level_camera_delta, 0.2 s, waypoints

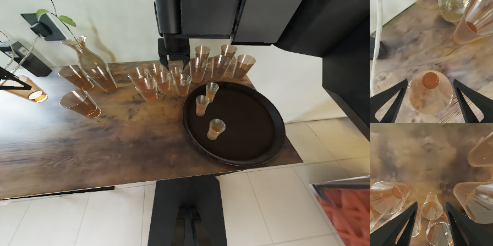R -38 247 409, -2 96 27, 100 0 8, 57. L -600 247 317, 22 91 37, 86 0 -51, 96. Base. Camera 327, 0 86 50, 100 0 0

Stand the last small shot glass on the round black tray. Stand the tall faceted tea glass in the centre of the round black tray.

R500512499499500500500 L500504500499500500502 B500500500
